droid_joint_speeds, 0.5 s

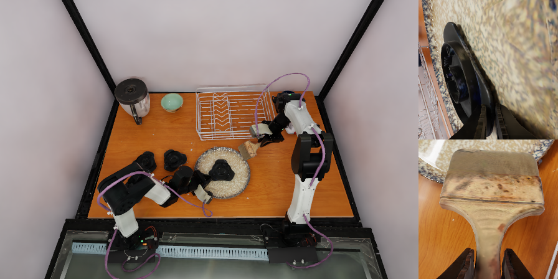R joints -1 118 103 -83 -24 -107, 365 -231 118, -14 41 -90, 96 28 -2, 18. L joints -48 103 24 47 9 96, 247 1 18, 46 -72 -52, -28 44 -85, 6. Camera -155 -12 967, 54 1 -84, -1 -100 -2

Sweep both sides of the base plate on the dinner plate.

[0.39, 0.01, -0.12, 0.13, 0.01, 0.04, 1.00, 0.00, 0.00, 0.00, 0.00, 0.00, 0.00, 0.97]
